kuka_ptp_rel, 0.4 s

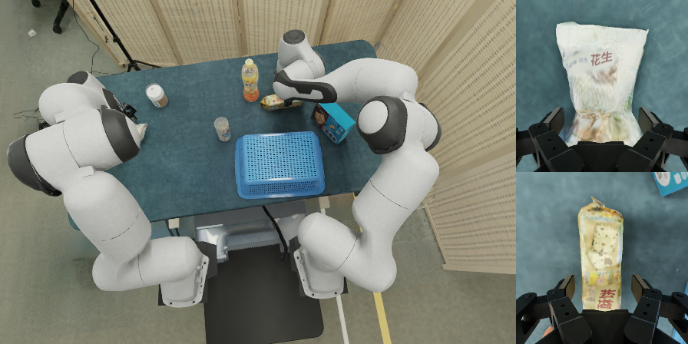R joints 143 -48 -131 -103 -45 129 73, 636 -176 65, -1 1 -100, -99 -10 1, 66. L joints 7 28 16 -120 -14 146 -71, 533 478 57, -1 -1 -100, 85 -52 0, 85. Camera -5 -37 1078, 30 -1 -95, -6 -100 -1

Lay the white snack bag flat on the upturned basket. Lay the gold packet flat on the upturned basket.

R: PTP_REL {A1 1.29, A2 -2.92, A3 -1.84, A4 0.84, A5 -2.44, A6 1.66, A7 1.17}
R: GRIP(63.3)
L: PTP_REL {A1 0.80, A2 3.61, A3 -1.26, A4 0.65, A5 -1.68, A6 2.95, A7 1.05}
